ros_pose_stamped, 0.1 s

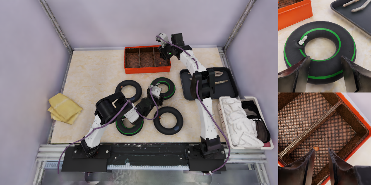R 614 -104 100, 57 55 -61, 75 -65 12, 25. L 344 -80 62, 83 -56 -8, -56 -83 1, 56. Camera -160 10 979, 48 4 -88, 1 -100 -4
right_pose: {position: {x: 0.6141, y: -0.1043, z: 0.1005}, orientation: {x: -0.804, y: -0.399, z: -0.421, w: 0.133}}
right_gripper: {position: 0.0246}
left_pose: {position: {x: 0.3436, y: -0.0797, z: 0.0621}, orientation: {x: 0.705, y: -0.210, z: 0.647, w: 0.202}}
left_gripper: {position: 0.0562}

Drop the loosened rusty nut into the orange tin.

right_pose: {position: {x: 0.6161, y: -0.1038, z: 0.1082}, orientation: {x: -0.800, y: -0.399, z: -0.428, w: 0.131}}
left_pose: {position: {x: 0.3382, y: -0.0698, z: 0.0345}, orientation: {x: 0.727, y: -0.225, z: 0.623, w: 0.183}}
left_gripper: {position: 0.0557}
